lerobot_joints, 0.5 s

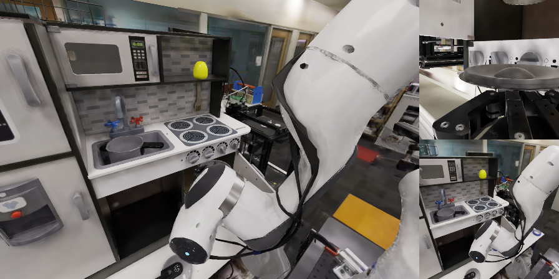R joints 37 15 5 -135 -83 98 149, 510 115 482, 62 -75 -20, 77 64 0, 4. Camera 154 464 859, 66 -58 -48, -64 -77 5
{"j1.pos": 36.6, "j2.pos": 14.9, "j3.pos": 4.9, "j4.pos": -135.4, "j5.pos": -82.9, "j6.pos": 98.4, "j7.pos": 148.6, "grip.pos": 4}

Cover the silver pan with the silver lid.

{"j1.pos": 36.4, "j2.pos": 27.6, "j3.pos": 4.0, "j4.pos": -130.3, "j5.pos": -84.6, "j6.pos": 98.8, "j7.pos": 156.2, "grip.pos": 0}
